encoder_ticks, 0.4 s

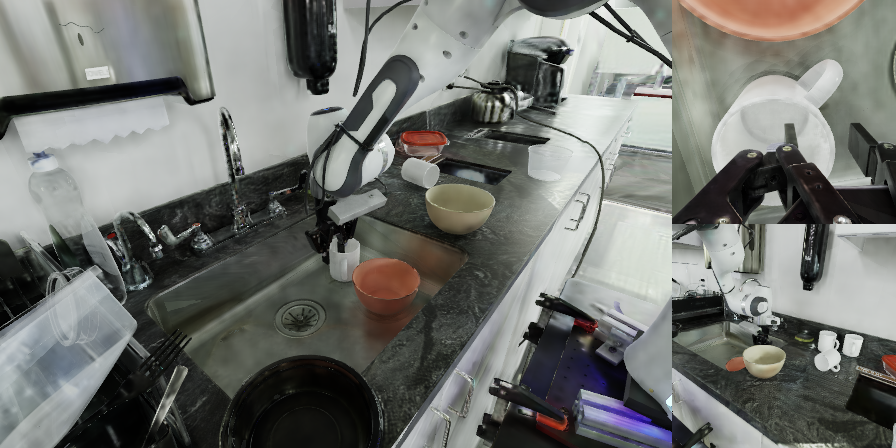R joints 2 40 2 -106 -2 146 14, 634 38 75, 0 0 -100, 20 98 0, 42. Camera 152 579 570, 57 -66 -49, -76 -64 -3
2067,2502,2072,840,2027,3711,2210,42

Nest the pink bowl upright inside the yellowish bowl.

2075,2426,2069,821,2020,3649,2228,43
